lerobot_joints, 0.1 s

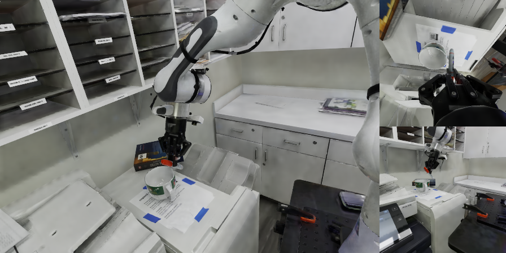R joints -42 25 29 -116 15 134 -115, 578 -66 164, 2 39 -92, -100 4 -1, 18. Camera 174 408 606, 49 -75 -45, -86 -49 -13
{"j1.pos": -42.0, "j2.pos": 25.4, "j3.pos": 29.4, "j4.pos": -116.4, "j5.pos": 14.5, "j6.pos": 133.8, "j7.pos": -114.5, "grip.pos": 21}

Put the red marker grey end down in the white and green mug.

{"j1.pos": -45.0, "j2.pos": 32.3, "j3.pos": 32.5, "j4.pos": -105.9, "j5.pos": 21.2, "j6.pos": 124.3, "j7.pos": -117.8, "grip.pos": 0}
